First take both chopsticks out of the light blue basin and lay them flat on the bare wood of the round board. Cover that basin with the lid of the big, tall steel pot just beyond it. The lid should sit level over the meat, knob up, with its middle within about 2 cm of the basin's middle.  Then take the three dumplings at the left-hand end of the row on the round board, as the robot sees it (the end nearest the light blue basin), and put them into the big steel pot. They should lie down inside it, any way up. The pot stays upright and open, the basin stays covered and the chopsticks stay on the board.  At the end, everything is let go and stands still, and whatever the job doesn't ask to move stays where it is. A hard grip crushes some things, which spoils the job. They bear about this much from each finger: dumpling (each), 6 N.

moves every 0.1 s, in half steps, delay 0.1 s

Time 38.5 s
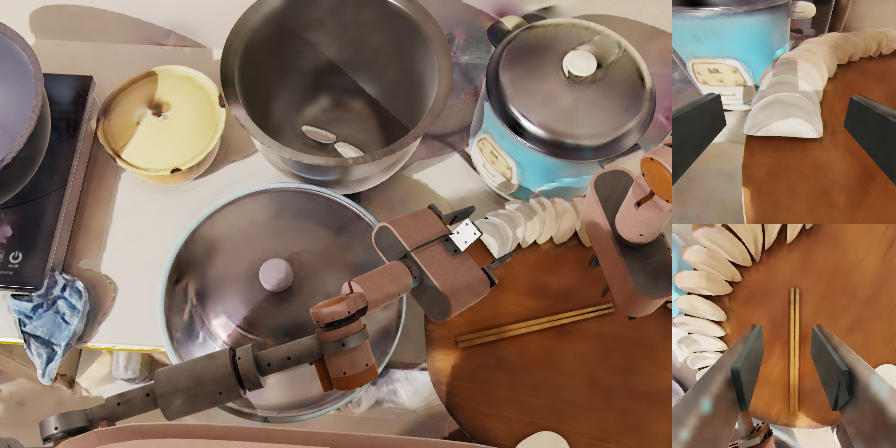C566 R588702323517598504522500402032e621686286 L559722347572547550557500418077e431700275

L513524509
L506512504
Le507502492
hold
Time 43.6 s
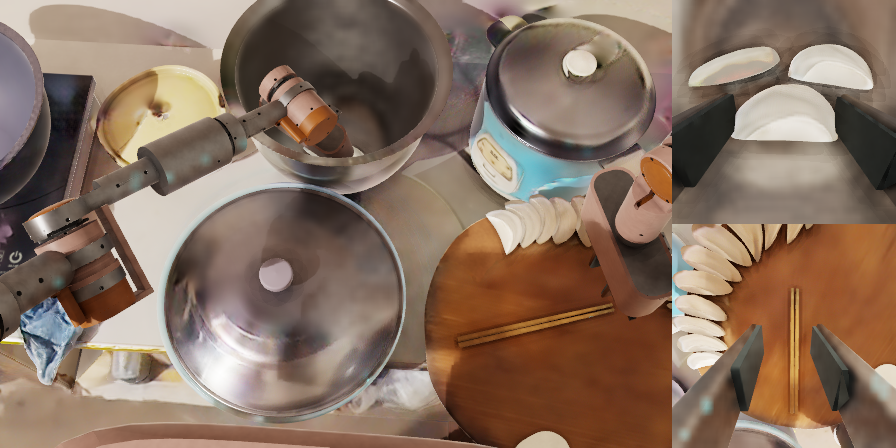C566 R588702323517598504522500402032e621686286 L500754398518596523579500439061e436659320

hold
hold
L500500498500500500516
L500498498500500500516
L507468510504500500505
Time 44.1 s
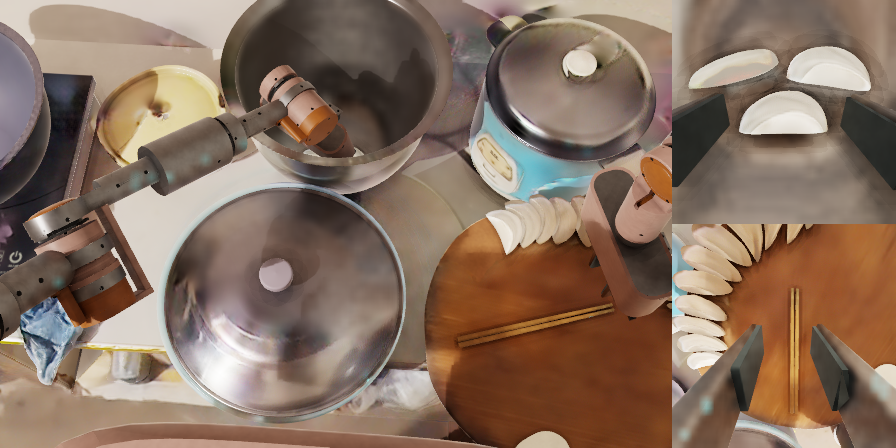C566 R588702323517598504522500402032e621686286 L500753398518596523579499439075e436659321

L513438521506496498500
L520406531508496493500
L522384535510496493500e487486511
L516372523508496495500e483488511
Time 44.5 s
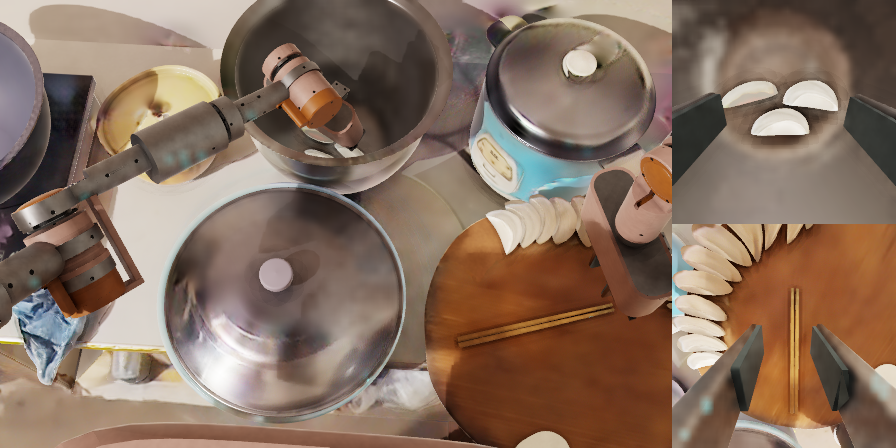C566 R588702323517598504522500402032e621686286 L504739402520594527580500441077e433657323

L510368507504496496500
L499366492502496498500
L493366480500496500500
L490370477498498502500
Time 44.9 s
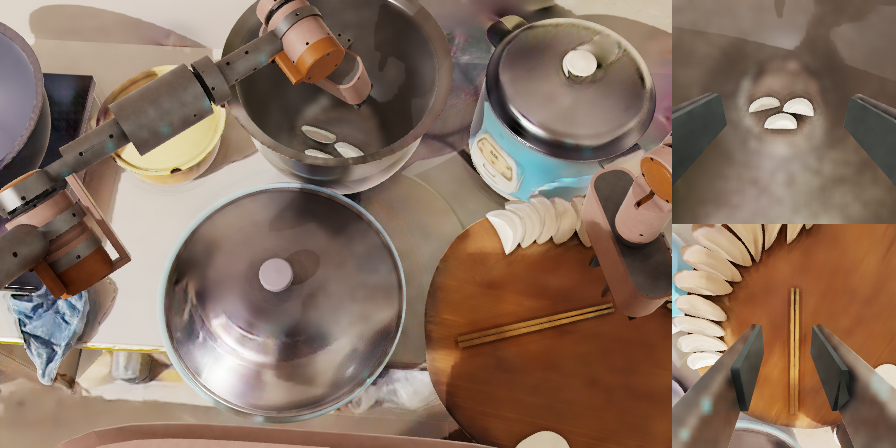C566 R588702323517598504522500402032e621686286 L505712403520593529583500443077e429652326

L491370479498498502500
L493392482
L495414486500498500500
L497454492
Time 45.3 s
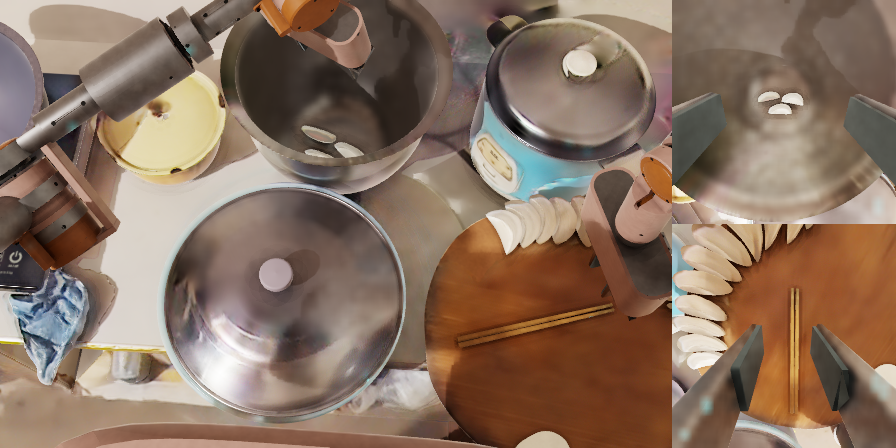C566 R588702323517598504522500402032e621686286 L503690399519594528583500445077e427645329

L500484498
hold
hold
hold
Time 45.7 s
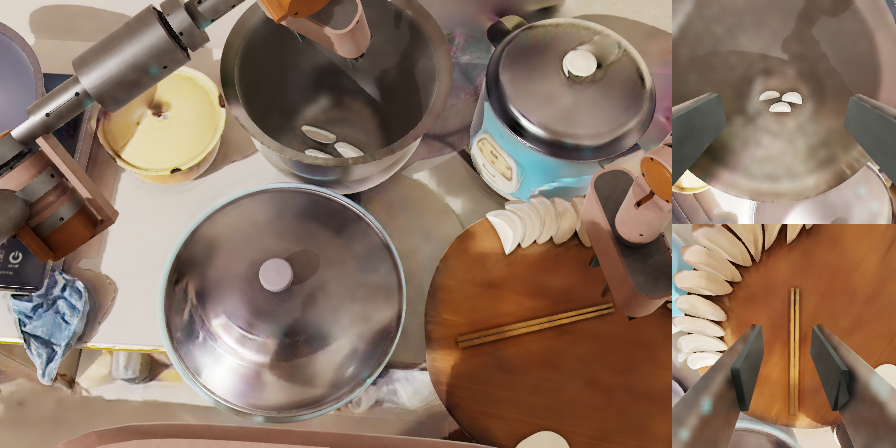C566 R588702323517598504522500402032e621686286 L503685398519594528584500445077e427643330

hold
hold
hold
hold
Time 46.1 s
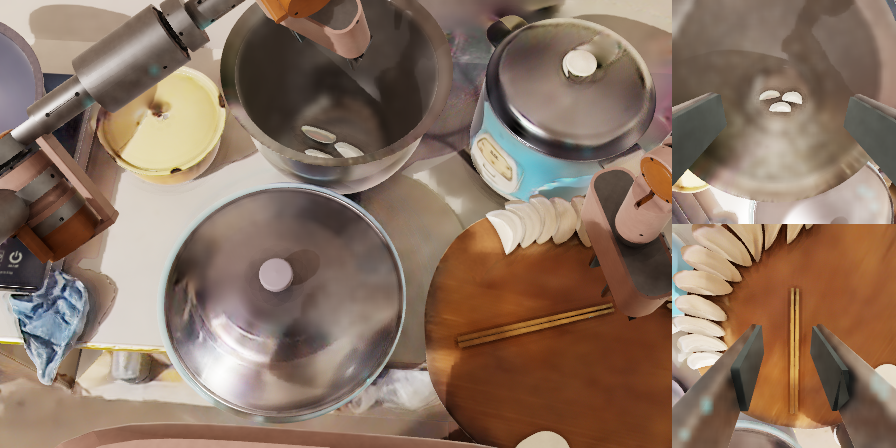C566 R588702323517598504522500402032e621686286 L503685398519594528584500445077e427643330

hold
hold
hold
hold
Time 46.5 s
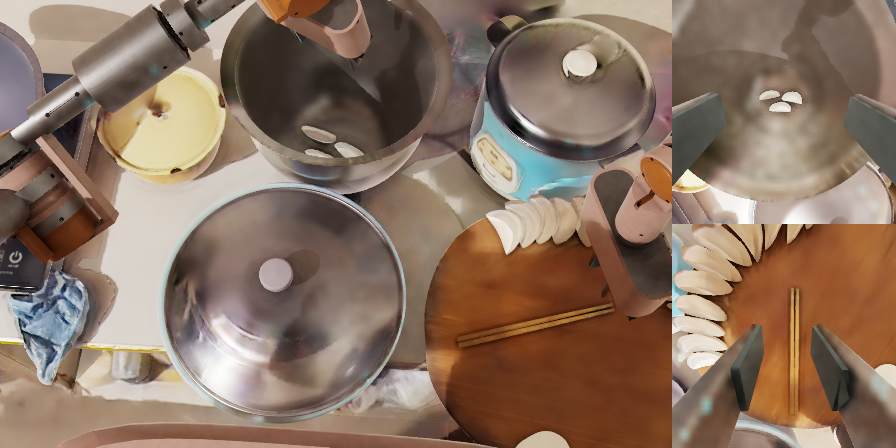C566 R588702323517598504522500402032e621686286 L503685398519594528584500445077e427643330

hold
hold
hold
hold
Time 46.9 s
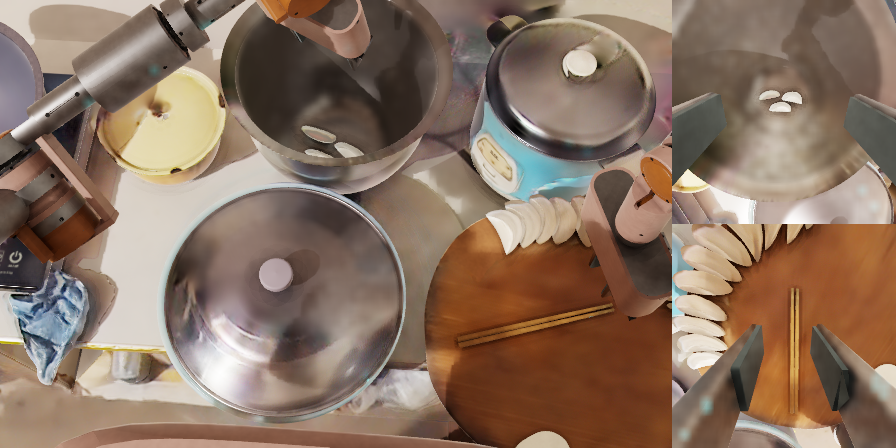C566 R588702323517598504522500402032e621686286 L503685398519594528584500445077e427643330

done
